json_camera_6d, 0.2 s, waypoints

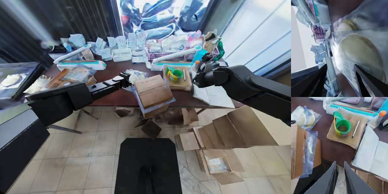R 268 -87 462, -15 -7 99, 97 -23 13, 19. L -132 -158 707, 40 -44 80, -20 81 55, 61. Base. Camera 596, 0 -50 -87
{"right": {"position": [0.268, -0.087, 0.462], "rotation": [-0.215, -0.971, -0.101, 0.965, -0.227, 0.130], "gripper": 0.019}, "left": {"position": [-0.132, -0.158, 0.707], "rotation": [0.891, 0.385, -0.238, -0.205, 0.812, 0.546], "gripper": 0.061}, "base": [0.000, 0.000, 0.000]}

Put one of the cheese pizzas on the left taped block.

{"right": {"position": [0.268, -0.087, 0.462], "rotation": [-0.215, -0.971, -0.101, 0.965, -0.227, 0.130], "gripper": 0.020}, "left": {"position": [-0.155, -0.141, 0.704], "rotation": [0.897, 0.379, -0.229, -0.210, 0.820, 0.533], "gripper": 0.062}, "base": [0.000, 0.000, 0.001]}
